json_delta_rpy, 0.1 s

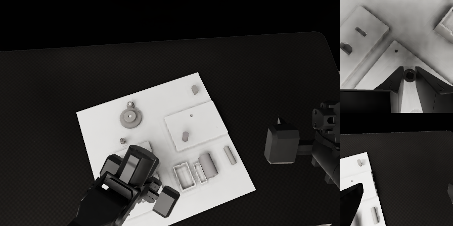R 348 -247 290, 78 1 -63, 0 -100 -1, 86. L 310 54 42, 40 -26 -88, -54 -84 0, 9. Camera 152 4 779, 42 -1 -91, -3 -100 0

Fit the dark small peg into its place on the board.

{"left": {"position": {"x": -0.4, "y": -0.2, "z": -0.7}, "grip": 0.03}}
